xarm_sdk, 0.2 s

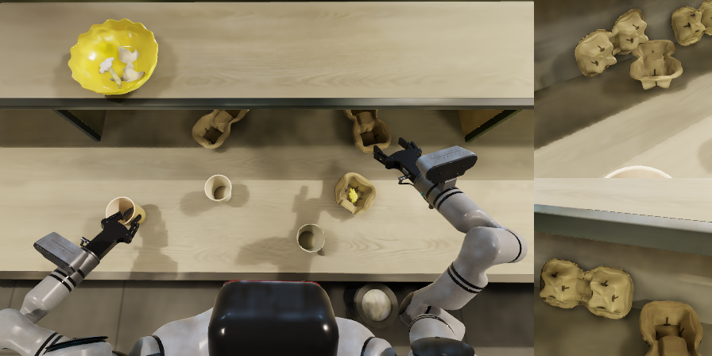R 431 -316 183, 79 24 -56, 30 -95 2, 64. L 265 361 91, 76 -37 -53, -50 -86 -11, 26. Camera 143 -10 858, 29 1 -96, 1 -100 -1
right.set_servo_cartesian([430.9, -315.9, 183.3, 177.8, -55.7, 19.2])
right.set_gripper_position(850)
left.set_servo_cartesian([264.8, 361.5, 91.3, -168.8, -57.2, -39.5])
left.set_gripper_position(345)

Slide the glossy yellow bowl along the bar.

left.set_servo_cartesian([264.1, 360.2, 103.0, -169.0, -57.3, -39.3])
left.set_gripper_position(349)
